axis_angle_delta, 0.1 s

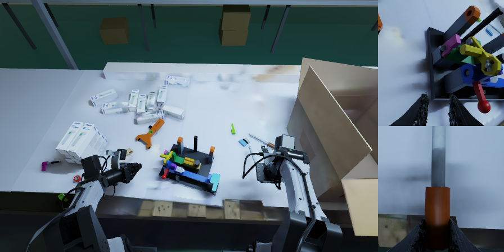R 285 -285 126, 19 6 -98, -1 -100 -6, 20. L 317 231 126, 65 -62 -45, -36 -77 53, 21. Camera -53 -8 872, 62 3 -78, 4 -100 -1

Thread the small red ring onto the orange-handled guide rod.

right position: 3.0 0.3 1.5; rotation: 0.08 -0.66 0.75 15.8; gripper: 0.0
left position: 0.0 0.0 0.0; gripper: 2.1
